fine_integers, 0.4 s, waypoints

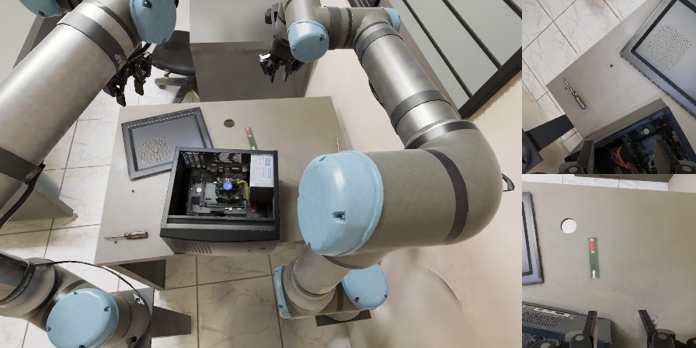R 589 -188 412, 20 1 -98, 8 -100 0, 37. L 470 209 476, -9 20 -98, 79 -58 -19, 54. Camera -60 -14 980, 48 -12 -87, -13 -99 6
58948,-18756,41215,-31200,-1334,-3096,3672,46992,20865,47617,-26119,-13050,-148,5403

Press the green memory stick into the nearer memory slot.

62602,-14431,26623,-31327,-2205,-573,3685,50999,14260,45196,-22672,-16927,2839,3941
